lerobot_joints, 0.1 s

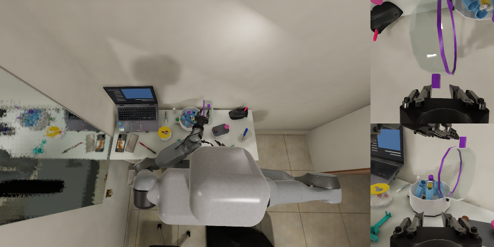R joints -48 7 -56 132 39 19 35, 312 -132 192, 75 50 -42, 56 -83 0, 38. L joints 42 -71 26 -117 137 -30 51, 509 -71 316, 89 -32 -33, 31 95 -9, 37. Camera 29 41 1296, 36 2 -93, 2 -100 -2
{"right_j1.pos": -48.3, "right_j2.pos": 7.3, "right_j3.pos": -56.4, "right_j4.pos": 132.1, "right_j5.pos": 39.1, "right_j6.pos": 19.0, "right_j7.pos": 35.0, "right_grip.pos": 42, "left_j1.pos": 42.1, "left_j2.pos": -70.9, "left_j3.pos": 26.0, "left_j4.pos": -116.5, "left_j5.pos": 136.5, "left_j6.pos": -29.6, "left_j7.pos": 51.0, "left_grip.pos": 42}

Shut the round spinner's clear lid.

{"right_j1.pos": -48.3, "right_j2.pos": 7.3, "right_j3.pos": -56.4, "right_j4.pos": 132.1, "right_j5.pos": 39.1, "right_j6.pos": 19.0, "right_j7.pos": 35.0, "right_grip.pos": 42, "left_j1.pos": 39.8, "left_j2.pos": -71.1, "left_j3.pos": 28.6, "left_j4.pos": -115.6, "left_j5.pos": 135.3, "left_j6.pos": -28.0, "left_j7.pos": 53.6, "left_grip.pos": 43}
